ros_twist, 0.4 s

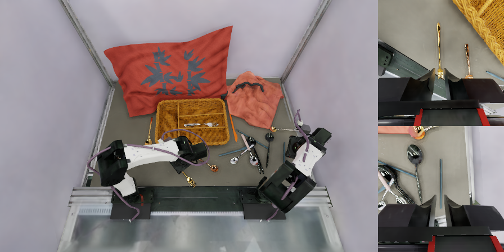R 182 -458 79, 47 -12 -87, -25 -97 0, 21. L 121 70 80, 26 23 -94, 65 -76 -1, 25. Camera -165 -2 963, 50 4 -86, 0 -100 -4

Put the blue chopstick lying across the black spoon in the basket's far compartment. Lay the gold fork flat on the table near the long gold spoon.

right_twist: {linear: {x: -0.001, y: -0.003, z: -0.079}, angular: {x: 0.01, y: 0.01, z: 0.00}}
right_gripper: {position: 0.022}
left_twist: {linear: {x: 0.001, y: 0.008, z: -0.067}, angular: {x: -0.02, y: 0.01, z: 0.04}}
left_gripper: {position: 0.026}
